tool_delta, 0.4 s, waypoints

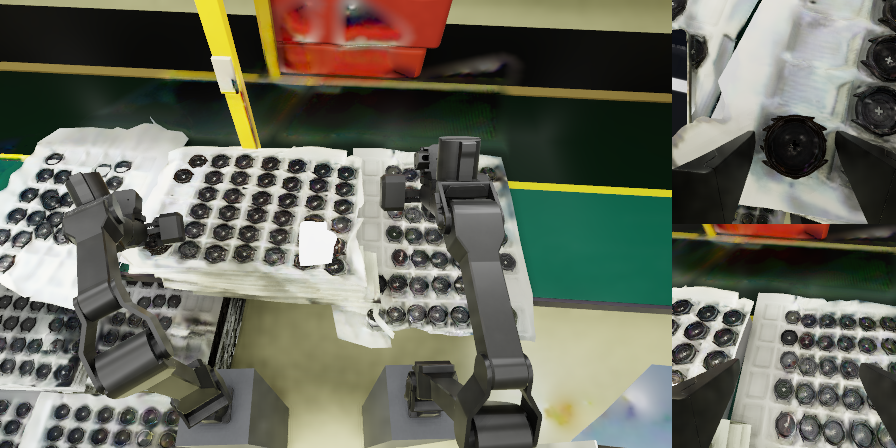R 172 580 449, -4 65 76, 100 2 4, 86. L -401 724 413, -7 89 45, 98 -1 18, 55. Camera 848, 1 85 53, 100 -1 0

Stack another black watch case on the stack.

R500500500 L633537569484504529500
